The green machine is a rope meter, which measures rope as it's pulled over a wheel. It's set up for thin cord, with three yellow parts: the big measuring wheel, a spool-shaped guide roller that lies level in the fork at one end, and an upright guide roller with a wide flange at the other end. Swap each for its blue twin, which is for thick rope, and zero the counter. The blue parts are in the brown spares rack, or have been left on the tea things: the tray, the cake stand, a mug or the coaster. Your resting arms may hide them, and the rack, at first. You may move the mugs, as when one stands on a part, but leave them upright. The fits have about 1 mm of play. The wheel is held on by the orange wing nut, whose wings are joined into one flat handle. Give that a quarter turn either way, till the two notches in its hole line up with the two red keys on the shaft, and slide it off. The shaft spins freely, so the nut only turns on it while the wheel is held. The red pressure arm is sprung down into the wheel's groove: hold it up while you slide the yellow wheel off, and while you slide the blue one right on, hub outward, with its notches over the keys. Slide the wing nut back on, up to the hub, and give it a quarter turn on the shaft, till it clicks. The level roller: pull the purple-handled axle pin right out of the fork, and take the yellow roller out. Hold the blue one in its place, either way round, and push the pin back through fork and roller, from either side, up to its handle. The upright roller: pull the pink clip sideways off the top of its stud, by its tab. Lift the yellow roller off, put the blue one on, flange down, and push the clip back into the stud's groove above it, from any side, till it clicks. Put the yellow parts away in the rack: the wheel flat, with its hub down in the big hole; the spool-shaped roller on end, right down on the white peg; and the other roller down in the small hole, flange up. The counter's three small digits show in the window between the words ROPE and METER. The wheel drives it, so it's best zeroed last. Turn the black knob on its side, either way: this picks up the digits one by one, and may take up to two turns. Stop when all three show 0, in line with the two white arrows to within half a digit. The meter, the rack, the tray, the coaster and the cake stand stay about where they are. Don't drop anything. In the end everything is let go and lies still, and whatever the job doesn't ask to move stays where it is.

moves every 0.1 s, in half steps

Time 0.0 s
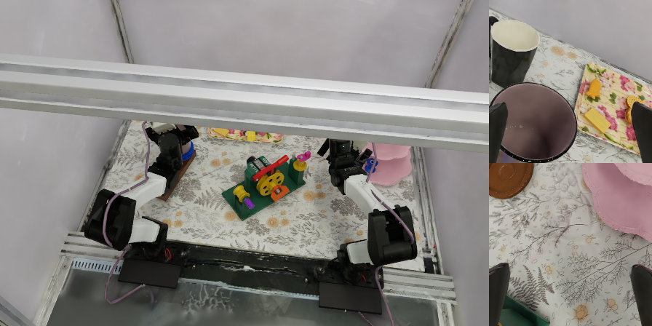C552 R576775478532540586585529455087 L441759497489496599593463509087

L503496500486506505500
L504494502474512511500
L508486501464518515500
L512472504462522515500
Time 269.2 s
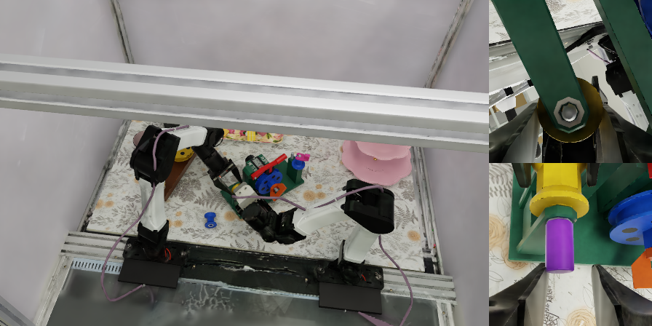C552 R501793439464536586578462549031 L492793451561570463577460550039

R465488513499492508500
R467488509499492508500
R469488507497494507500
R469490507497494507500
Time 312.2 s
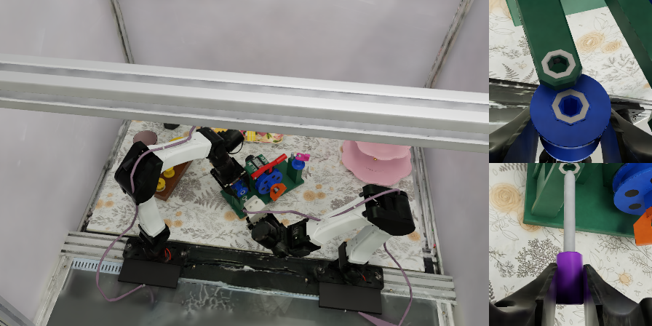C552 R506792427460533585579465551018 L495791447534594498580472553039

R500510500
R500510500
R500508500
R501506502
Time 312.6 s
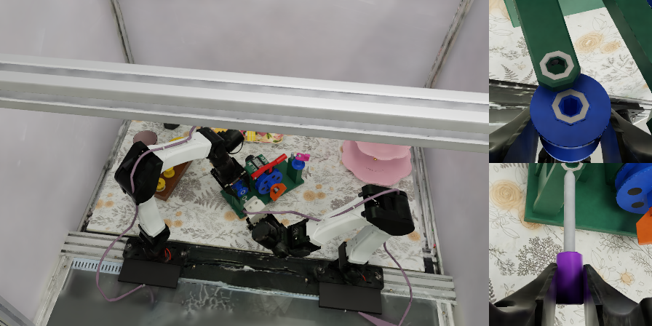C552 R506793427459534585578465552018 L496791448535594498580471553039

hold
hold
hold
hold
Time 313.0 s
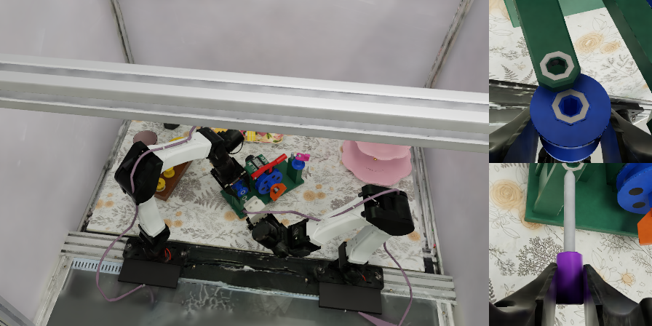C552 R506793427459534585578465552018 L496791448535594498580471553039

hold
R500498500502502499490 L501504502
R503498500 L502510503
R501496502 L502514503
R501492502500504500490 L501518502
R501492502 L501516502
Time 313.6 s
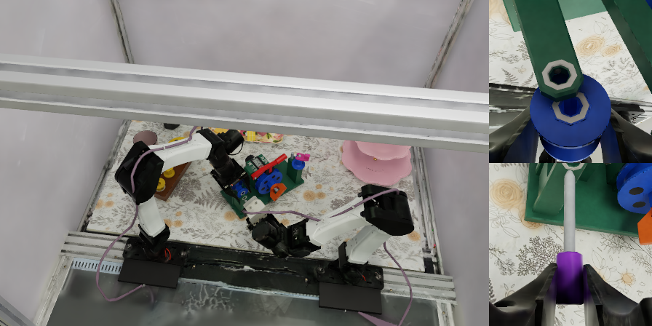C552 R506793427459534585578465552018 L496793448535594499580471553039

R500492503 L500514500
R497490502 L501514502
R495490503 L501514502
R495488503 L501514502
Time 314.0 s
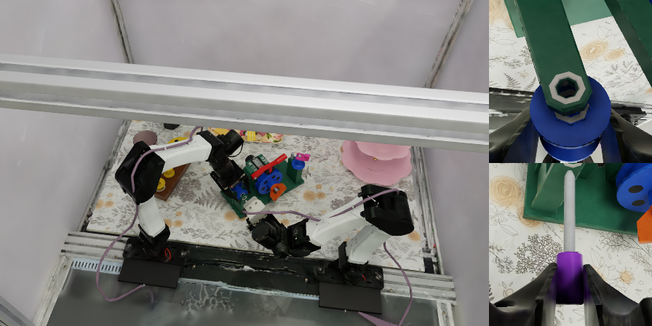C552 R507793427459535584577464552018 L495795447535594498580471553039

R495488503 L503510500
R495488503 L503506500
R493488505 L503504500
R495488503
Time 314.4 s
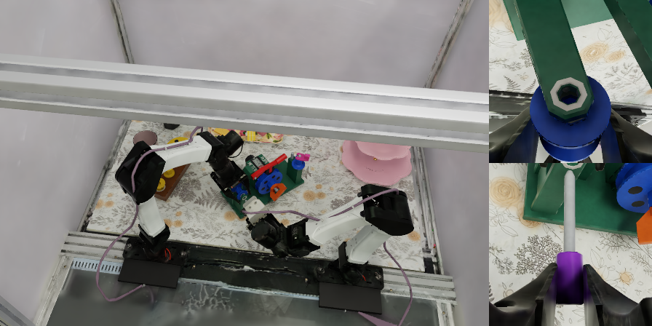C552 R506793427460535585578464552018 L495795447535594499579471553039

R497490502
R500496503
hold
hold
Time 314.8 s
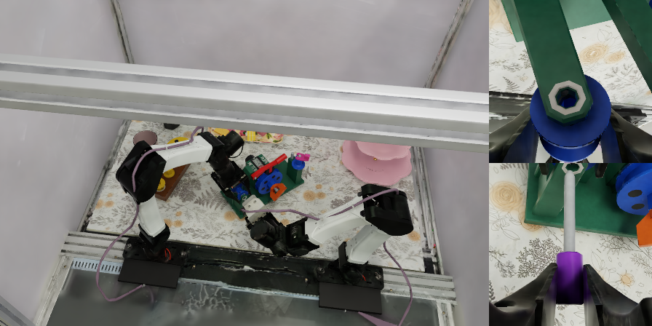C552 R506792427460535585578465551018 L496796447535594498580471553039

hold
hold
hold
R500498500
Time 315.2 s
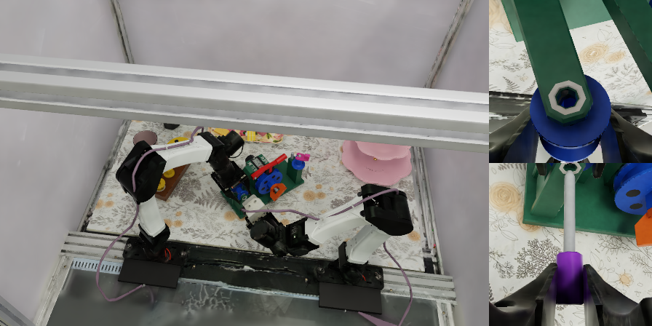C552 R506792428461535585579465551018 L496796447535594498580471553039

R498498501
R497496502 L498500501
R495496503 L497502500
R494496502
R494498502
R494498502
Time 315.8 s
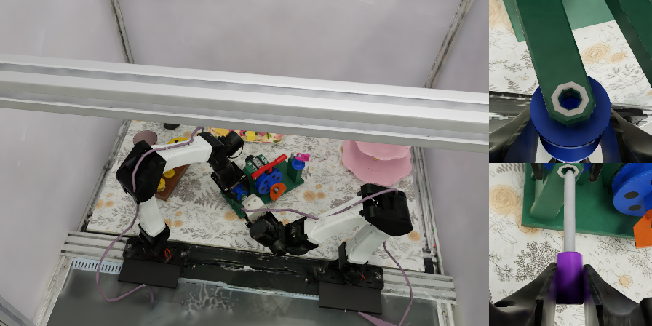C552 R506792428461534585579465550018 L495796447535594498580472553039

R492498503
R492498503
R491498504
R489498505
